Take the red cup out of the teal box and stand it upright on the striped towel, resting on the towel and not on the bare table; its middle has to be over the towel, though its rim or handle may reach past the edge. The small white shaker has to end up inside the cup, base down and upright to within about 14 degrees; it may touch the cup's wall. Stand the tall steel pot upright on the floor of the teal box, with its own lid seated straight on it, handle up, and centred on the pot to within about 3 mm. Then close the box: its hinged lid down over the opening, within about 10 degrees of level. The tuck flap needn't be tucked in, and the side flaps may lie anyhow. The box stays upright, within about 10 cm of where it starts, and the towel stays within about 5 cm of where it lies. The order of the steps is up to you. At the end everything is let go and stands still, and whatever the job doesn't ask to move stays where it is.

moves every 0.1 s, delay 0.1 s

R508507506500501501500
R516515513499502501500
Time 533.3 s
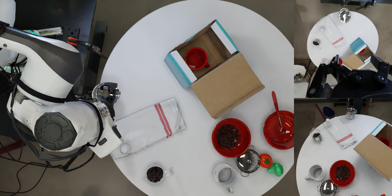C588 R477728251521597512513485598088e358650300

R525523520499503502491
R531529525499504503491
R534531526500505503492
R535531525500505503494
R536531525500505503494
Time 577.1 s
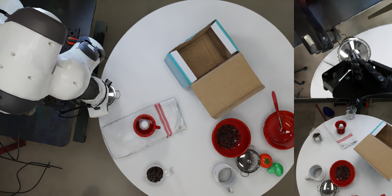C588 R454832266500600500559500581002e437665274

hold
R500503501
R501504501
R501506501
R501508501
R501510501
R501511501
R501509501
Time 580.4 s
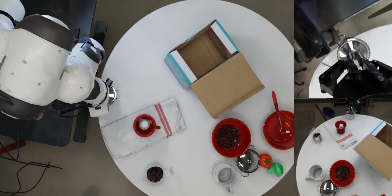C588 R454836266500600500559500581021e440668272

R507471501500492500509
R511468503500485500509
R514471505500479501516
R515475506501476501508
R515480506501475502516
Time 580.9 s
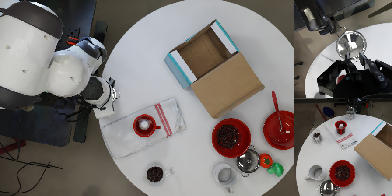C588 R459829265501600499548500588035e435663277

R516483504501475502508
R518485503500475502516
R518487503500476502508
R514489504501481502507
R511490504501484502507
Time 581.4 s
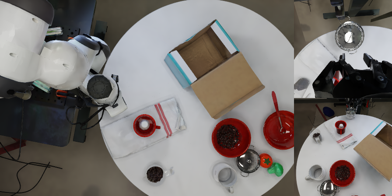C588 R466825266501600499522501598056e432659282

R509491503501485502508
R508491502501486502507
R508491503501487502500
R508491503501488501505
R509491503500488501505
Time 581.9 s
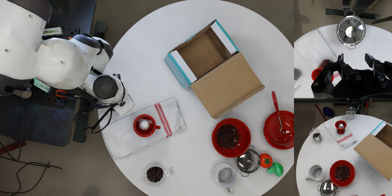C588 R470823266501600500506500600064e431658283

R507492504501489502500
R504493504501492502500
R502494503501495502500
R500495503501496502500
R499495504501497502500
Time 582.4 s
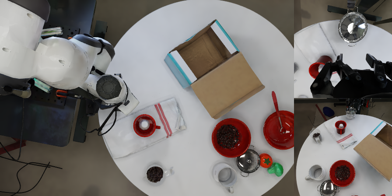C588 R472822266501600499498501600069e431657283

R499495504501497502500
R500495503
R500496502
R500498501
hold
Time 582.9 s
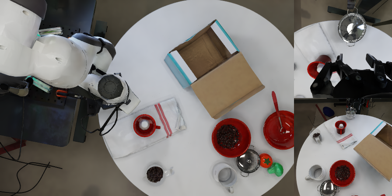C588 R472821267500600500495500600069e430657284

hold
hold
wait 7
R501513500
R503525499
R506539498
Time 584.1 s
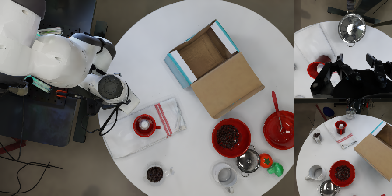C588 R471822267499600501495499600069e431657284

R510550497499501498500
R511546497
R508543498
R505538499
R501533500
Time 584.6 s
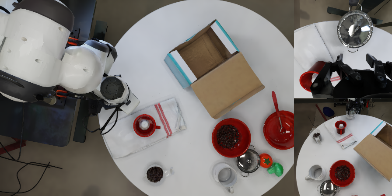C588 R471834267498600500496500600069e442667280

R497529500
R499521500
R503514500
R507508500
R509504500501500497500
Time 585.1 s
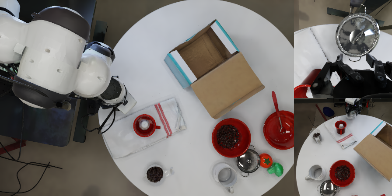C588 R467842266497600499496501600069e448674277

R509503501501500497500
R508503501
R506503501501500498460
R504503500500500499460
R502502500500500499460
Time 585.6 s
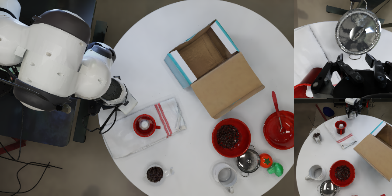C588 R469842266499600500496500600061e448675276

R501501501500500499460
R500500501500500500460
R500499501500500500464
R499499500500500500468
R499499500500500500468
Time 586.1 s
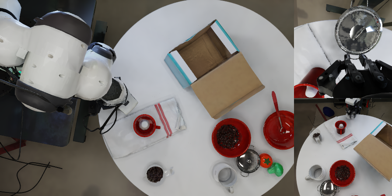C588 R470843266500600500496500600032e448676275

R499499500500500500468
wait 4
R500486501
R501473501
R513457507500498500490
R524443514500496501490
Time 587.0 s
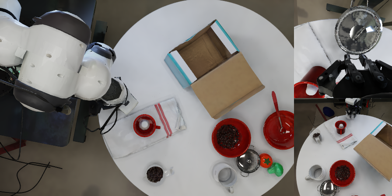C588 R471841266501600500496500600032e447674276

R537438523500494502490
R546438530500493502490
R551442533500492502490
R553447533500492502490
R554450531500492502490
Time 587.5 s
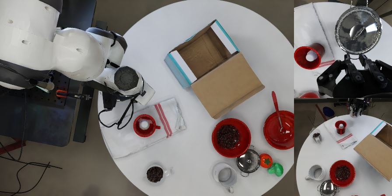C588 R487823274502600500486501599032e437661287

R554452529500492502490
R554453528500492502490
R555454528500492502490
R556455530500492502490
R557455532501492503490
